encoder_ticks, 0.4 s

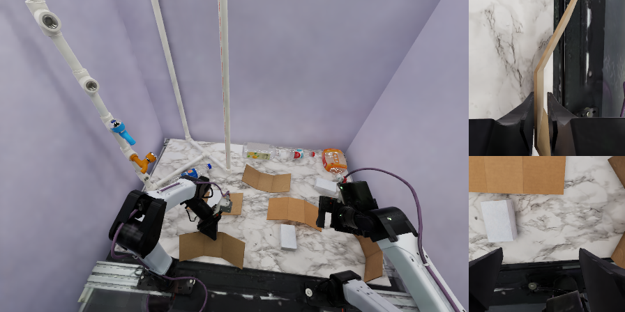R joints 15 51 60 -68 11 19, 182 -273 204, 52 -4 -85, -12 -99 -2, 89. L joints -18 91 53 -65 51 67, 151 141 93, -38 -69 -62, -86 2 51, 14. Camera -130 58 851, 68 4 -73, 7 -100 2
2220,2633,2728,1275,2168,2265,89,1848,3084,2651,1310,2630,2806,14

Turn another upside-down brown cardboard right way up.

2467,2631,2575,1389,2308,2477,89,1855,3126,2644,1364,2629,2808,32
